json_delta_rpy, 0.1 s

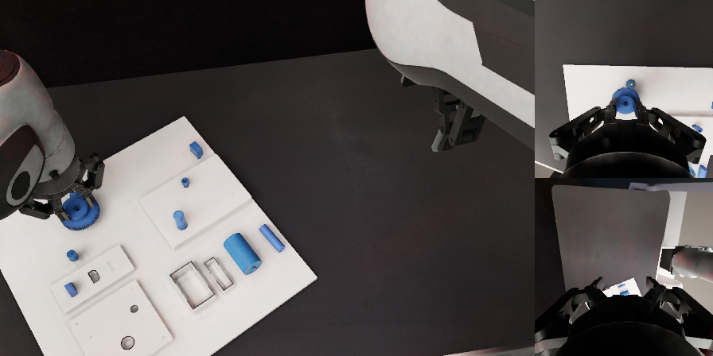R 339 -252 316, 2 -1 -100, -100 -3 -2, 85. L 464 209 46, 6 2 -100, 43 -90 1, 31. Camera 1 -6 797, 51 -10 -85, -20 -98 0

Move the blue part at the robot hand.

{"left": {"position": {"x": 0.4, "y": 0.0, "z": -0.2}, "grip": 0.00}}
